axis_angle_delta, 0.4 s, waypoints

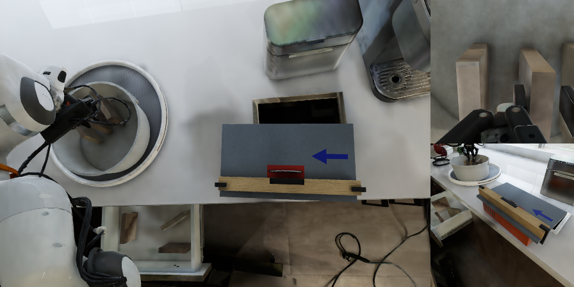R 637 364 124, -5 -4 -100, -64 77 0, 32. Camera 456 -173 881, 17 17 -97, 9 -98 -16

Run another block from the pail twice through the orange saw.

position: 0.1 -0.3 -1.5; rotation: 0.55 -0.83 -0.11 1.0; gripper: 3.2
